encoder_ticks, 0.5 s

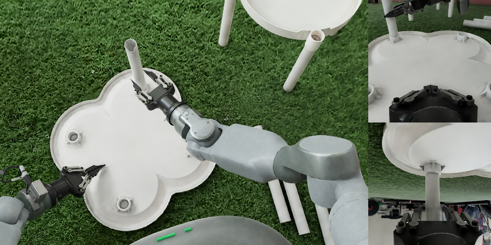R joints -23 76 -57 41 -120 -27 -14, 643 -5 109, 85 40 -33, -43 90 -1, 43. L joints 34 -58 40 -34 -36 -33 39, 441 158 22, 35 -78 -53, -91 -40 -1, 0. Camera 119 8 1248, 30 -8 -95, -26 -96 0
1789,2918,1398,2520,684,1743,1889,43,2438,1391,2499,1657,1634,1672,2496,0

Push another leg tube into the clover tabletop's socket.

1772,2809,1385,2707,659,1776,1805,43,2438,1391,2500,1656,1634,1672,2495,0
